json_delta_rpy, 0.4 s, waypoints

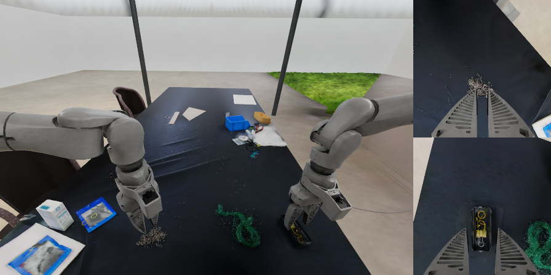R 224 -302 53, 0 0 -100, -21 98 0, 62. L 200 189 93, 0 0 -100, -66 75 0, 22. Base. Camera -118 22 589, 87 -3 -50, -3 -100 1

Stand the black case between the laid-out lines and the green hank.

{"right": {"position": {"x": -8.0, "y": -3.7, "z": -30.9}, "rotation": {"roll": -0.2, "pitch": 0.7, "yaw": 0.2}}, "left": {"position": {"x": 0.0, "y": 0.0, "z": 0.2}}}
